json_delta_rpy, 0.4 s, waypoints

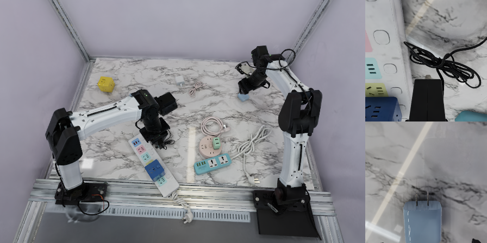R 504 -310 73, 22 10 -97, 51 -86 2, 66. L 198 88 108, -16 -11 -98, 62 -79 -1, 25. Camera -114 -29 872, 47 3 -88, 4 -100 -1

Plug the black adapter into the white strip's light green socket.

{"left": {"position": {"x": -14.1, "y": 2.4, "z": 2.7}, "rotation": {"roll": -2.8, "pitch": 2.5, "yaw": 0.1}, "grip": 0.00}}
